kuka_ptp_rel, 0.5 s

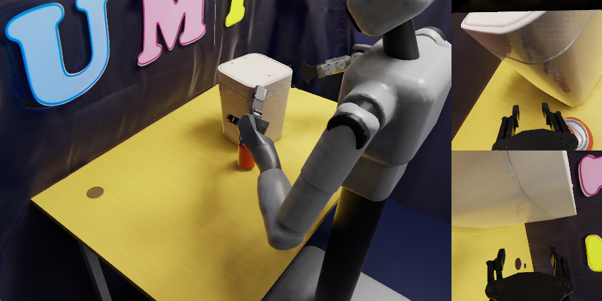R joints -25 57 13 -96 -16 -25 17, 461 -364 214, 82 46 -34, 45 -14 88, 72. L joints -13 22 39 -108 9 36 -19, 478 -26 180, 68 -58 -44, -73 -52 -44, 40. Camera -201 900 956, 48 -62 -62, -79 -62 0

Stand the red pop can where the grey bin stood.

R: PTP_REL {A1 -6.45, A2 0.11, A3 6.68, A4 -0.68, A5 1.54, A6 -2.81, A7 0.39}
L: PTP_REL {A1 20.00, A2 -11.84, A3 -9.93, A4 -11.33, A5 -4.07, A6 17.33, A7 7.51}
L: GRIP(72.3)
